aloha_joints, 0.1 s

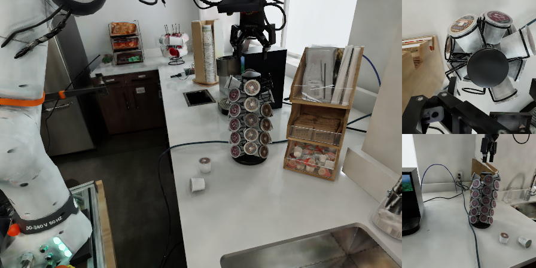R joints 6 24 2 -71 -1 96 -16, 679 85 392, 0 0 -100, -40 92 0, 88. Camera 196 -556 561, 34 80 -49, 90 -44 -9
[0.100, 0.414, 0.035, -1.247, -0.018, 1.675, -0.281, 1.00]

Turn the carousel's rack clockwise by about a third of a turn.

[0.097, 0.410, 0.038, -1.259, -0.018, 1.684, -0.281, 1.00]
